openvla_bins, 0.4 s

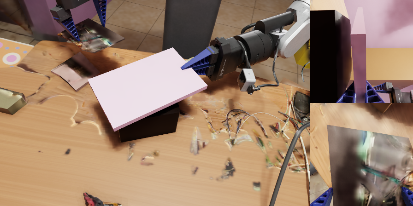R -170 -193 612, 15 70 69, -62 62 -49, 87. L 73 -80 559, -89 36 -27, 1 -59 -80, 12. Camera 519, 4 -61 -79

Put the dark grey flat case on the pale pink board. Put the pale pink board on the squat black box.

128 128 127 127 128 128 113 127 132 134 128 128 128 0
